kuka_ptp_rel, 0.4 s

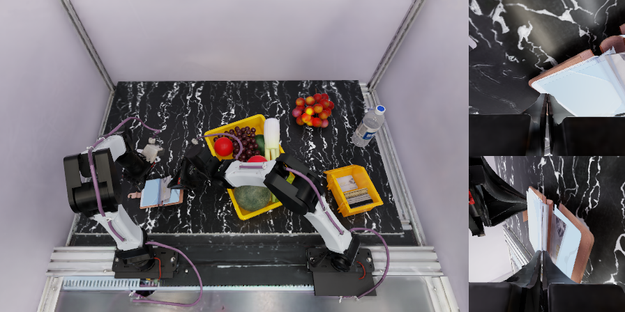R joints 59 131 87 9 -15 70, 244 243 57, 20 81 -55, 5 -57 -82, 0. L joints 12 101 58 -49 10 46, 253 359 16, 0 -18 -98, -54 -83 15, 0. Camera -172 14 963, 50 1 -86, 0 -100 -1

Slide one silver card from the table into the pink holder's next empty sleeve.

R: PTP_REL {A1 -0.07, A2 -0.82, A3 -0.25, A4 -0.56, A5 -0.05, A6 -0.03}
R: GRIP(0.0)
L: PTP_REL {A1 -0.12, A2 -0.05, A3 -0.02, A4 -0.01, A5 0.00, A6 -0.12}
